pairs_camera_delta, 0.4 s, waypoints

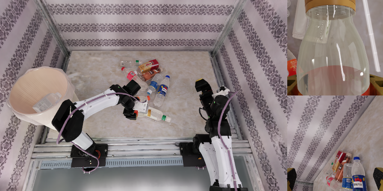R 297 -47 823, -9 -77 64, 49 52 70, 93. L -41 95 927, 35 48 80, -18 88 -45, 57. Camera 950, 2 -49 -87

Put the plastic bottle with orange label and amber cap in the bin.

R: position x=+0 y=+0 z=+0 rotation rx=-0.1 ry=+0.0 rz=-0.1 grip=+1 | L: position x=-106 y=-83 z=-119 rotation rx=+5.8 ry=-9.5 rz=-22.1 grip=-24
